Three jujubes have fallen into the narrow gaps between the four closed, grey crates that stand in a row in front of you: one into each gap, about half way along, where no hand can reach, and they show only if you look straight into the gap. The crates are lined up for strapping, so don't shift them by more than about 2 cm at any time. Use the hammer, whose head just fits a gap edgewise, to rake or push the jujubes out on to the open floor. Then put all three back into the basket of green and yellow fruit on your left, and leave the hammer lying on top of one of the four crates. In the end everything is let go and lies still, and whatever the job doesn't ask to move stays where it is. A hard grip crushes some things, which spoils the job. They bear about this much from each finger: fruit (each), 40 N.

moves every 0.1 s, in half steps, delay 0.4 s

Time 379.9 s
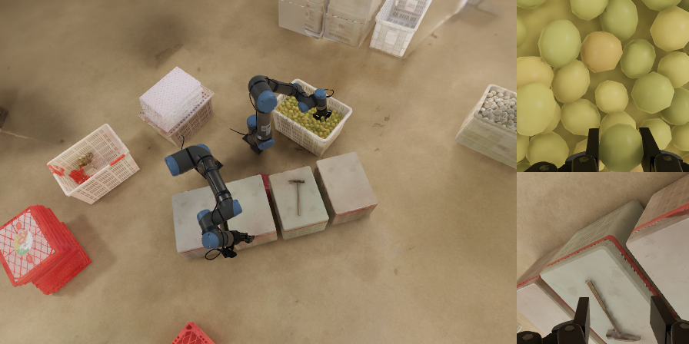C563 R462920362554580527418541541043 L587981591517598503598483507029

L500490500500500500510
L500478500
L498468499
L500466500
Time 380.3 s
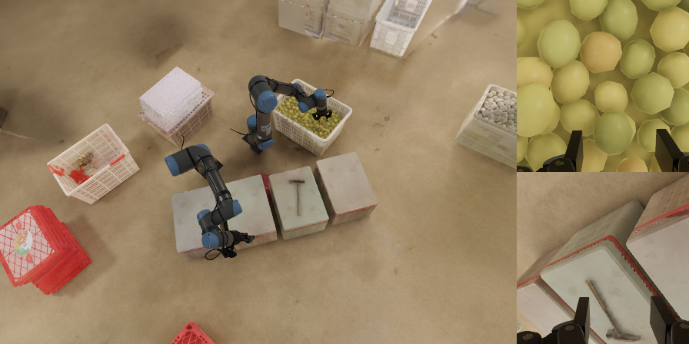C563 R462920362554580527418541541043 L587981591517598503598483507052

L500478500
L502488501
hold
hold
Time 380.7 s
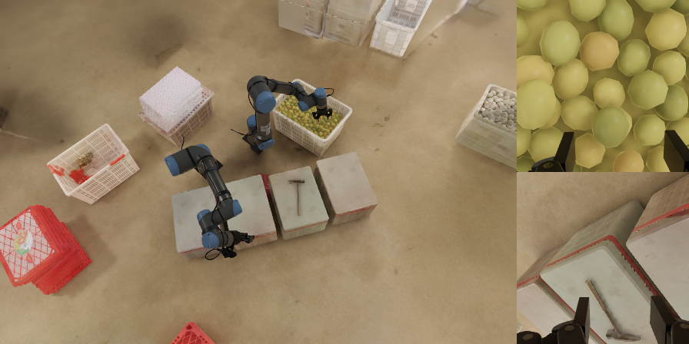C563 R462920362554580527418541541043 L587978591517598503598483507062

hold
L503482503
L509434505
L511376506
L506336502
L494338498
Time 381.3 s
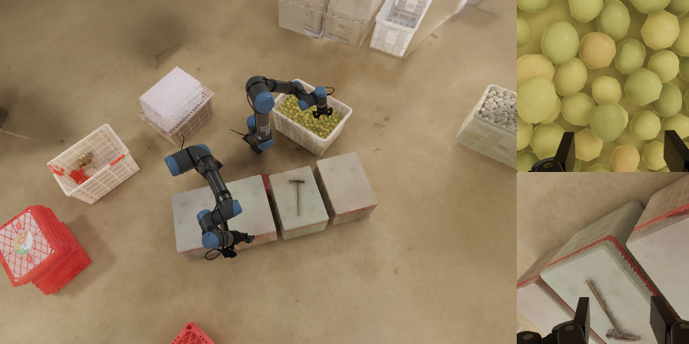C563 R462920362554580527418541541043 L587976591517598503598483507062

L488380496
L491442495
L498486499
hold
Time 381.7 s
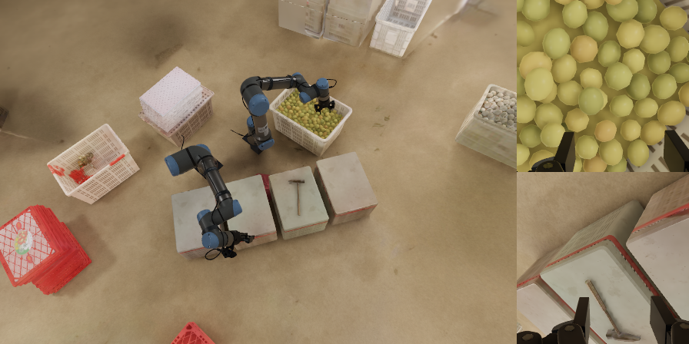C563 R462920362554580527418541541043 L589958592517598503598483507062

hold
hold
hold
hold
